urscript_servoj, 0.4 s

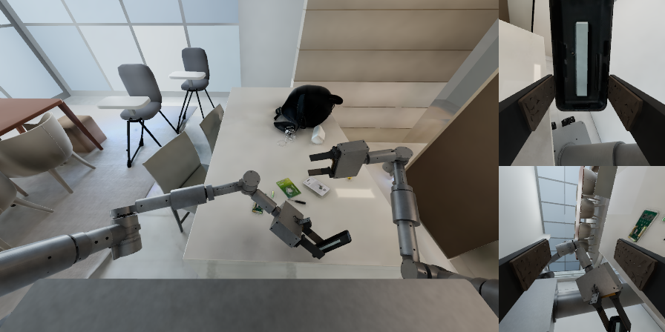R joints 118 -100 -51 -78 81 111 4, 525 -229 283, 1 98 -20, 10 -20 -98, 77. L joints 35 111 -40 -61 -108 54 47, 286 -216 155, -54 -77 -34, -79 34 50, 58. Torso joints 397. Base. Camera 84 1 718, 71 0 -70, 0 -100 0
servoj([2.0638, -1.7430, -0.8820, -1.3541, 1.4127, 1.9321, 0.0753]) # right
rq_move(3) # right
servoj([0.6168, 1.9422, -0.6927, -1.0685, -1.8772, 0.9473, 0.8276]) # left
rq_move(65) # left
set_torso([0.397])
set_base([0.000, 0.000, 0.0000])

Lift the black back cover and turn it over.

rq_move(1) # right
servoj([0.9971, 1.8638, -0.9608, -1.2688, -2.1609, 0.7280, 0.5943]) # left
rq_move(103) # left
set_base([0.000, 0.000, -0.0003])
